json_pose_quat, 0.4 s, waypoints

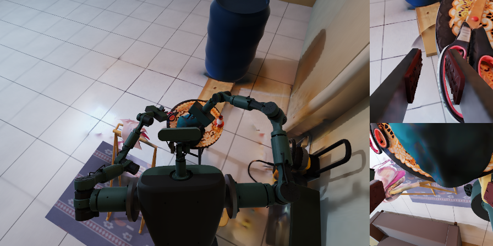R 489 -78 175, -1 41 -91, -65 -70 -31, 86. L 666 128 46, 57 -48 -67, -65 -76 -1, 19. Camera -110 -21 1241, 49 0 -87, -3 -100 -2
{"right": {"position": [0.489, -0.078, 0.175], "rotation": [0.194, -0.918, 0.337, 0.075], "gripper": 0.086}, "left": {"position": [0.666, 0.128, 0.046], "rotation": [0.137, 0.857, -0.316, 0.384], "gripper": 0.019}}

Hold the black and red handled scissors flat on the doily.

{"left": {"position": [0.664, 0.124, 0.041], "rotation": [0.137, 0.856, -0.319, 0.383]}}
